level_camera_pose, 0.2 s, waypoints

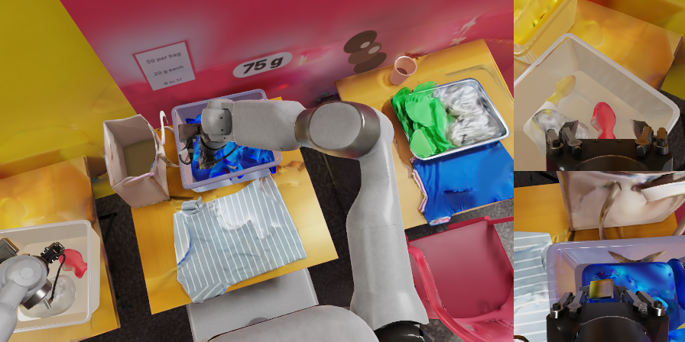R -164 1090 378, -27 96 -3, -16 -2 99, 35. L -576 1061 88, -33 92 22, 68 7 73, 76. Camera 1256, 0 95 31, 100 0 0
R459772344473596497484498599035 L356765272467592522568507573076

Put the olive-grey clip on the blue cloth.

R465760342473596499486497599000
